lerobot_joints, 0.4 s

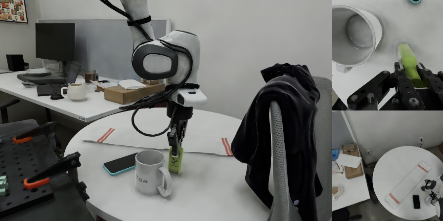R joints 5 38 -14 -129 26 163 29, 497 -114 80, -2 -1 -100, 86 50 -2, 19. Camera 100 -524 404, 61 72 -32, 77 -63 5
{"j1.pos": 5.1, "j2.pos": 37.7, "j3.pos": -13.7, "j4.pos": -128.7, "j5.pos": 26.3, "j6.pos": 163.3, "j7.pos": 28.8, "grip.pos": 22}

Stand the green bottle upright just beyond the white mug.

{"j1.pos": 2.6, "j2.pos": 39.0, "j3.pos": -11.6, "j4.pos": -127.9, "j5.pos": 27.5, "j6.pos": 164.8, "j7.pos": 26.6, "grip.pos": 0}
